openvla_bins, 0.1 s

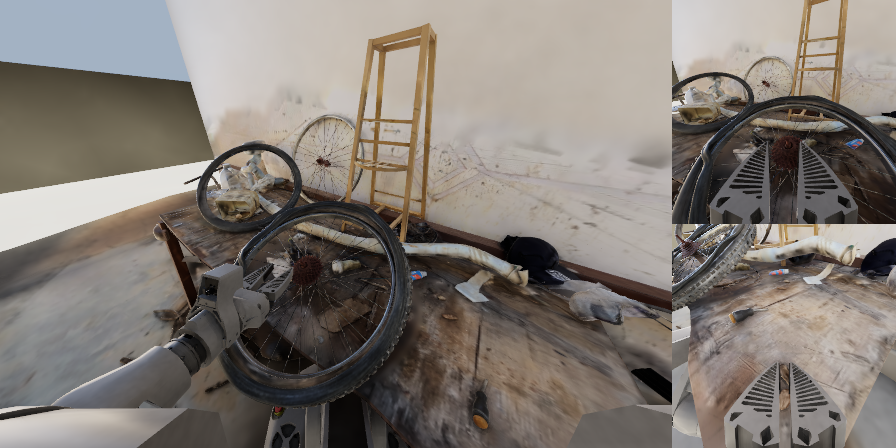R 464 459 291, -18 28 94, 98 -6 21, 16. L -149 124 497, 26 -24 93, 96 13 -24, 50. Base. Camera 578, 0 -86 -50

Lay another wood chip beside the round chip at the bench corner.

128 128 128 128 128 128 32 128 128 128 128 128 128 107 128 128 128
